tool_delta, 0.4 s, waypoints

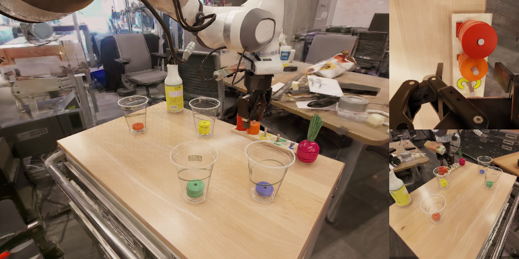R 173 307 609, 0 100 0, 71 0 70, 69. Camera 355, -1 47 88, 100 2 0

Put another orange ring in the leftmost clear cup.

R500505501499501499499
